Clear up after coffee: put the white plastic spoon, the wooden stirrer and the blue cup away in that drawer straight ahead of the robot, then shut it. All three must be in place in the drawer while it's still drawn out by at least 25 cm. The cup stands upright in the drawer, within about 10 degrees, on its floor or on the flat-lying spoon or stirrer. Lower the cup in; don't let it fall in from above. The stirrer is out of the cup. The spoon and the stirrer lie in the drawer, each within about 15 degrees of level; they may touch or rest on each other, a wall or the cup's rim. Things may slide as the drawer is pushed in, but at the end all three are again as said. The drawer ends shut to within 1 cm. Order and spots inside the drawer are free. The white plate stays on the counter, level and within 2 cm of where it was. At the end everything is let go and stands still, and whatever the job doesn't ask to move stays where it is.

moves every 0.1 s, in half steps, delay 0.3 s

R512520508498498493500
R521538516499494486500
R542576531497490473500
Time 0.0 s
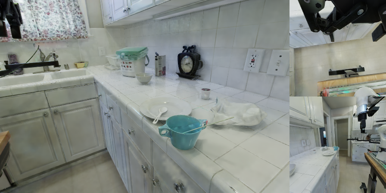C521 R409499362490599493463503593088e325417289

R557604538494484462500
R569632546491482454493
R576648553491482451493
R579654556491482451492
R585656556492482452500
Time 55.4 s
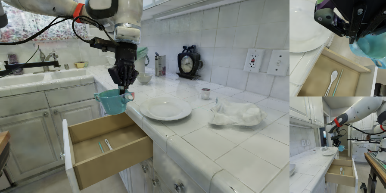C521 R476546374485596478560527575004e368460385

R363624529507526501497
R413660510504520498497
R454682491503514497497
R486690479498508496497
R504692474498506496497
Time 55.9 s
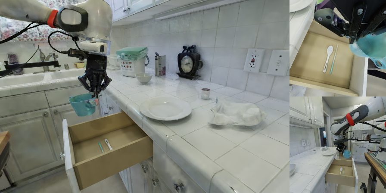C521 R447560387480597484572525565004e347461385

R513672477
R518654484
R516618488
R514592491
R510570492
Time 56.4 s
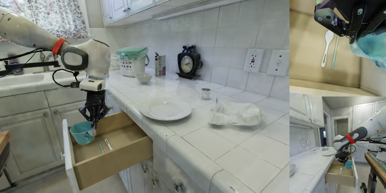C521 R445593385479597485575526561004e350473388

R507560493
R505546491
R505534488
R505524488
R505518488
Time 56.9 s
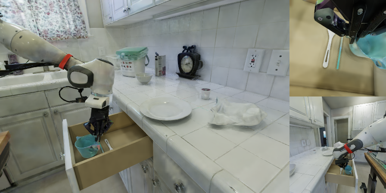C521 R445606386479597484575526561004e354482390

R505512488501498496526
R505508488501498496526
R504508487501498496524e503490500
R504508487501498496515e501490499
R501508487501498496506
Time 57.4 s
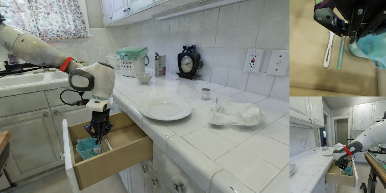C521 R446608386479597484575526561015e355484390

R498506487
R497504489
R495500490
R494496495
R493494499
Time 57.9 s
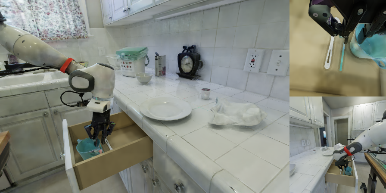C521 R447610385481597483575525562031e355484390

R494494503
R496494504
R497498503
hold
hold
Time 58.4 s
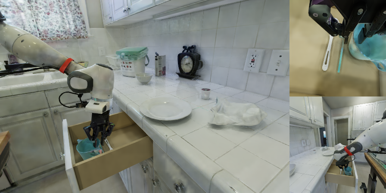C521 R446609384482597484574524562031e355483390

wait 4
R506480503
R509460505
R503424506497490497500
R490392505493478496500
R457376496487456494494
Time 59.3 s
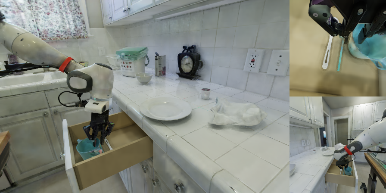C521 R447608385482597485575524562031e354481390

R427374488483440492494
R406382479478428488492
R399390468475422486500
R396408459474418481491
R397422452475418480495
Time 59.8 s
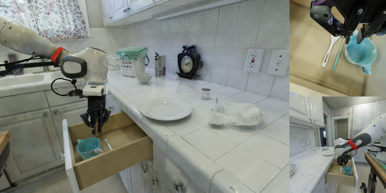C521 R443590386492597477557523579024e340474386

R394448447475416480490
R393466443475416480494
R393482443475416480490
R393494443474416479495
R409532452476420478493
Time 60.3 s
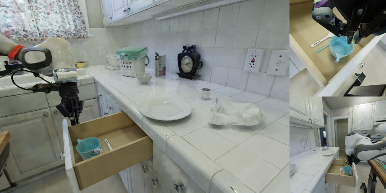C521 R423579381518593467514531594009e309470368

R426568462479422481500
R465608476482434484500
R497632489485448487500
R527630503490462488500
R545624516491472489500e509636541
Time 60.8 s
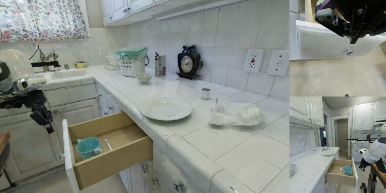C521 R403588374545585471471544585000e288473345

R559604527494482492500
R568590529494488492500
R500500500500500500500
R500500500
hold
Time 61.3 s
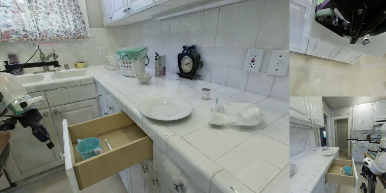C521 R402603375550584478458546578000e286482344

R502500504
R503500506
R503500506
R516500512
R531502520
R545506525
R559512530
R567520531
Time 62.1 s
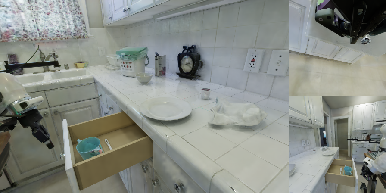C521 R402603375550584478457546578000e287482345

R569524531
R575524536
R580520543
R596518558503498494500e559550578
R612514570504496493500e572552587
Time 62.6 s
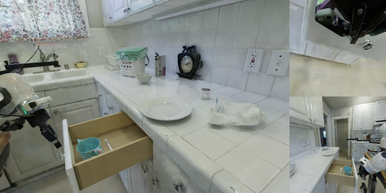C521 R410605378550584477457546578000e291486352

R637514584505494488500
R653514594505492486500
R664516599506490481500e608574593
R670520601505486477500e616578587
R670524601506484476500
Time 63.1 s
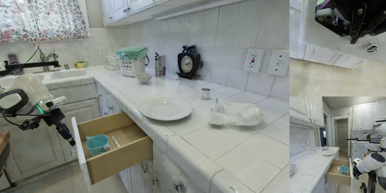C521 R425607386551583479457546578000e301492365

R667524601503484476500
R663524597503484476500e624580557
R659522596503484476500e624576548
R638522586503484479500
R621520575503488481500
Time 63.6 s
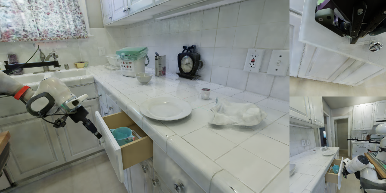C521 R450609401562577486458547578000e319501378

R596514564501490487500
R578508555499492489500e576520521
R563506547500494492500e570504521
R553504540501496496500
R544504535
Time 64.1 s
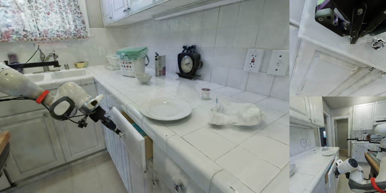C521 R469611411569572491457550575000e334509383

R537502534
R533500532e552478517
R533496532e552476517
R534496531
R533496532507502501500
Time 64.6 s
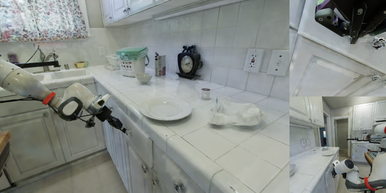C521 R475612414570570492457552574000e342509386

R527496527507502501500
R519496523e533484508
R519496523e530486509
R519494523
R519492523
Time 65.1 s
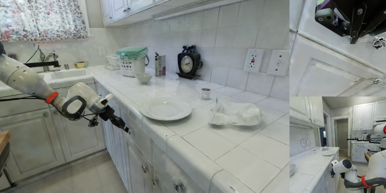C521 R477613416570571491457552574000e346507387

R521492522
R521492522
R521492522
R521492522
R506484514504500498514
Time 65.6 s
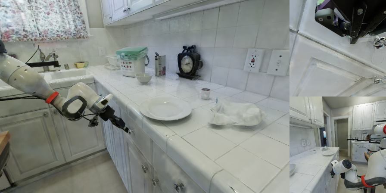C521 R477613416570571491457552574000e346506387

R493474505
R468458487504500498524
R446444467503502500515
R423440454501502501540
R407438448500502503540e449388499
R413446453499500504540e455396496
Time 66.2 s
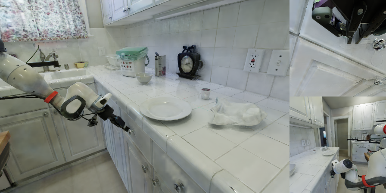C521 R475609415572569493458551575025e344501387

R426454457497500506540
R450468468497502506540
R474478479497502506533
R488486489497500503524
R494492492497500503516
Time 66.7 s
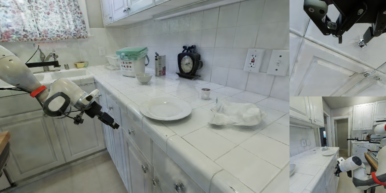C521 R463602408572569493458550575064e338492387

R496496496499500501507
R496496496
R496496499e506486503
R497498500
R497498500
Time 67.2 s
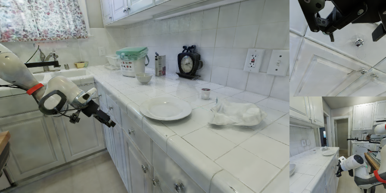C521 R462601407571570493458551575088e336488387

hold
hold
R503504500
R506504500
R506502500
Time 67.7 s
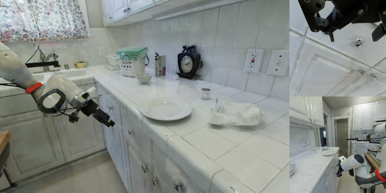C521 R461600407571570493457551574088e336486387

R504502501
R503502503
R502502504
R500502506
R500502506
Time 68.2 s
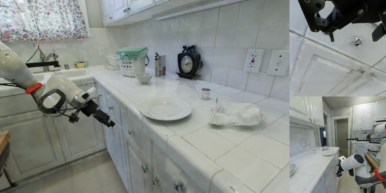C521 R461600406571570492458551575088e337486387

R502502504
hold
hold
hold
hold
hold
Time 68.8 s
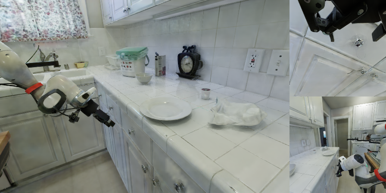C521 R461600407571570493458550575088e337486387

hold
hold
hold
hold
hold
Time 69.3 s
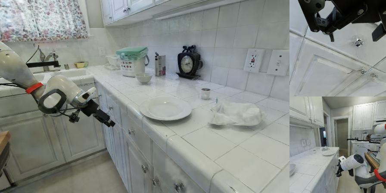C521 R461600407571570493458550575088e337486387

hold
hold
hold
hold
hold
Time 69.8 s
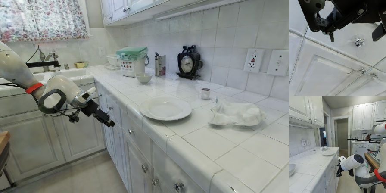C521 R461600407571570493458550575088e337486387

done
